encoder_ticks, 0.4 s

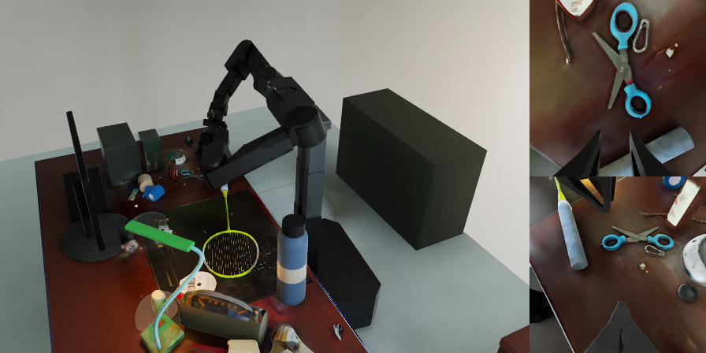R joints -45 92 82 -123 -57 18 8, 375 -278 106, 40 64 -66, 85 -52 0, 0. L joints 69 1 -97 105 69 65 -76, 444 -119 77, 17 -16 -97, -68 -74 0, 25. Torso joints 100. Base. Camera 741 1669 1252, -25 -79 -56, -95 30 0
1534,3090,2983,650,1395,2251,2143,0,2831,2056,950,3245,2832,2783,1187,25,100,0,0,2048

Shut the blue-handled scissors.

1535,3092,2985,652,1397,2251,2141,0,2788,2090,919,3218,2826,2813,1263,24,100,0,0,2048
